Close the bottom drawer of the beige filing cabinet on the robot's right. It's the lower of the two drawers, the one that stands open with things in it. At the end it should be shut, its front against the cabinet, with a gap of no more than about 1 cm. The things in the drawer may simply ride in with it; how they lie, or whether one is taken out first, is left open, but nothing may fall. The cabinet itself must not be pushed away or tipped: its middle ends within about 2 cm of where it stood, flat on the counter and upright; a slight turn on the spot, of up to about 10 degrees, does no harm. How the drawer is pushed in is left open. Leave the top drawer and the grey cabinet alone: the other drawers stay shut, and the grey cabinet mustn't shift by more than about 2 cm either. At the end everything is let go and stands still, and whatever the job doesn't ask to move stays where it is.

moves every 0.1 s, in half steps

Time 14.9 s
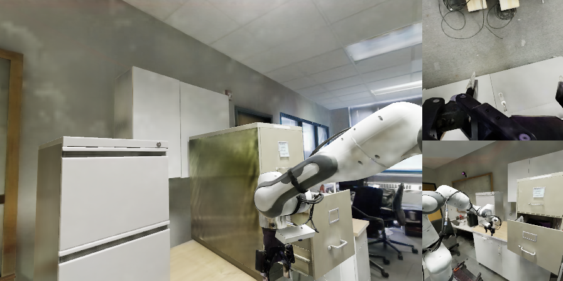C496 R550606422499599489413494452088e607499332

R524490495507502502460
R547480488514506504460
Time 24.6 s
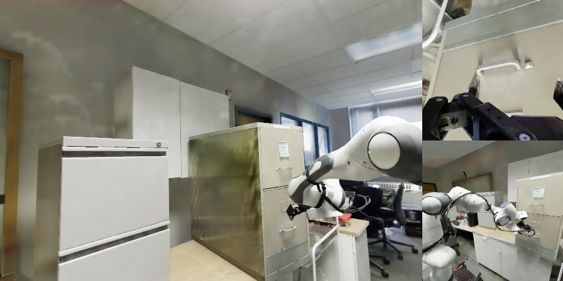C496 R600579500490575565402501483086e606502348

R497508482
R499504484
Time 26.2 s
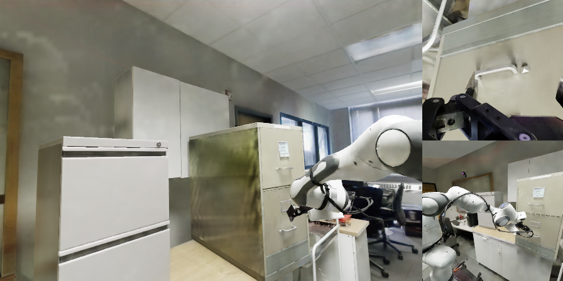C496 R599580497488575565401499483088e608501346

R501500504
R503498503
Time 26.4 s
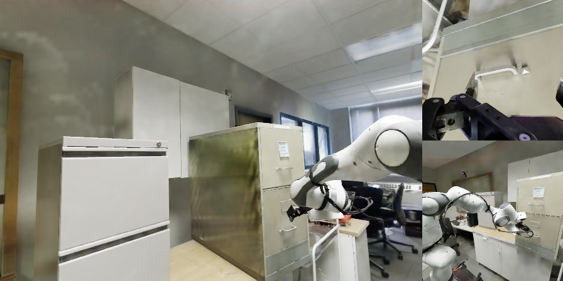C496 R599580497489576565401499483088e608501346

R503496503
R501496504
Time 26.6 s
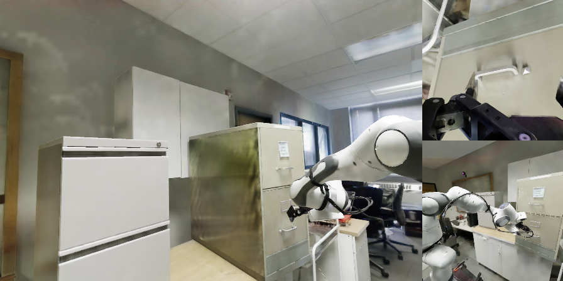C496 R600580497489575565401499483088e608501346

R501496504
R499496502
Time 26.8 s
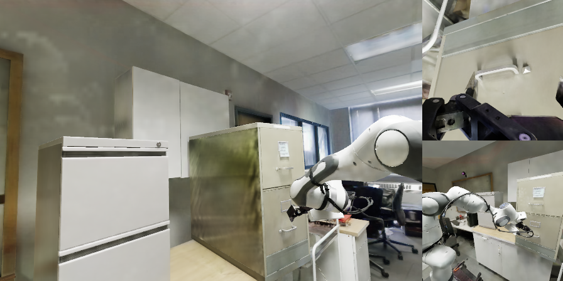C496 R600580498489575565401499484088e608501346

hold
hold
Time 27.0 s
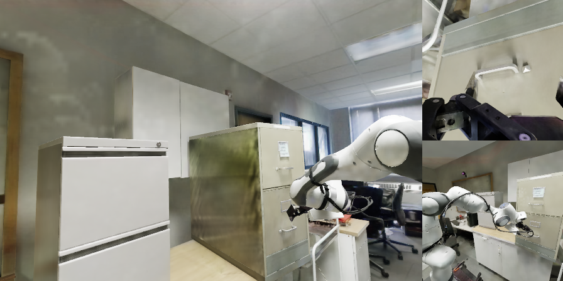C496 R600580498489575565401500483088e608501346

hold
hold
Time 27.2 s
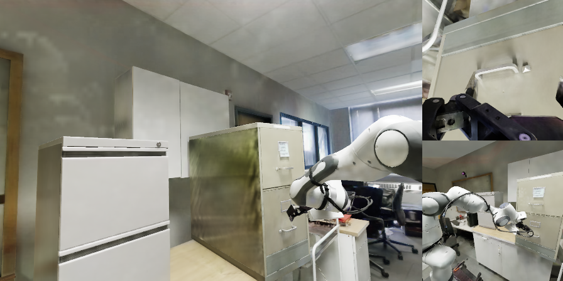C496 R600580498489575565401500483088e608501346

hold
hold
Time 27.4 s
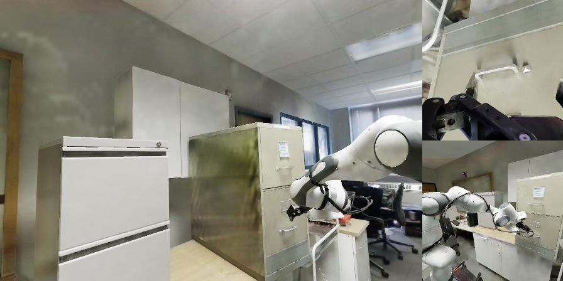C496 R600580498489575565401500483088e608501346

hold
hold
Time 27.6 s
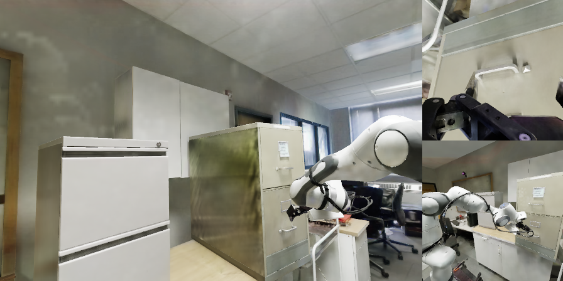C496 R600580498489575565401500483088e608501346

hold
hold
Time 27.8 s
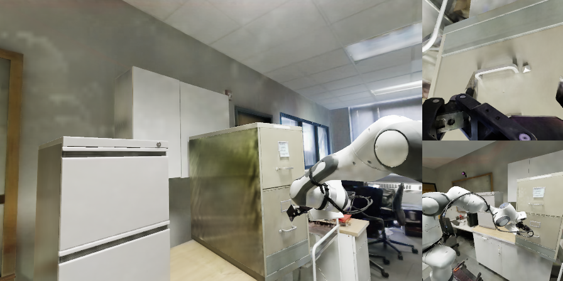C496 R600580498489575565401500483088e608501346

hold
hold
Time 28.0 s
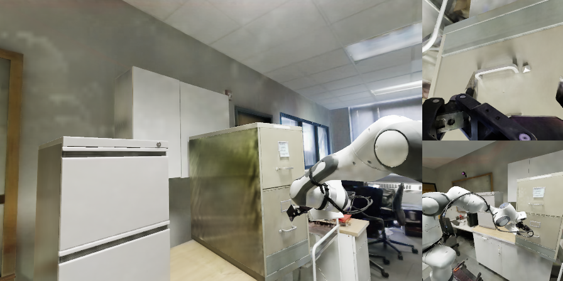C496 R600580498489575565401500484088e608501346

done
